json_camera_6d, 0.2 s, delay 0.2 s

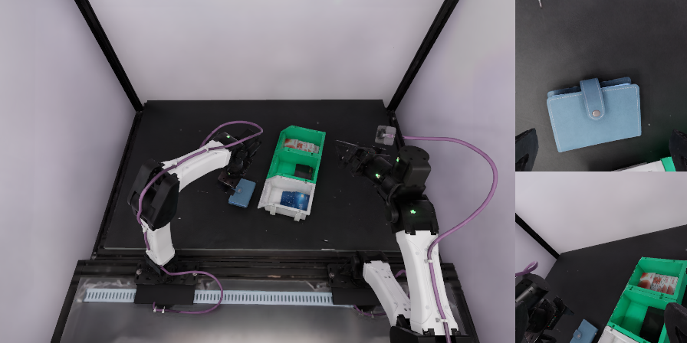R 238 -66 744, -46 -61 65, 81 2 59, 87. L -81 28 993, -6 35 93, 45 -83 34, 87. Camera 965, -2 -51 -86
{"right": {"position": [0.238, -0.066, 0.744], "rotation": [0.370, -0.794, -0.483, 0.808, 0.018, 0.589], "gripper": 0.087}, "left": {"position": [-0.081, 0.028, 0.993], "rotation": [-0.890, -0.443, 0.107, 0.452, -0.825, 0.339], "gripper": 0.087}}

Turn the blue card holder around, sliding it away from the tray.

{"right": {"position": [0.238, -0.066, 0.744], "rotation": [0.370, -0.794, -0.483, 0.808, 0.018, 0.589], "gripper": 0.087}, "left": {"position": [-0.082, 0.034, 0.998], "rotation": [-0.927, -0.356, 0.119, 0.370, -0.814, 0.448], "gripper": 0.087}}
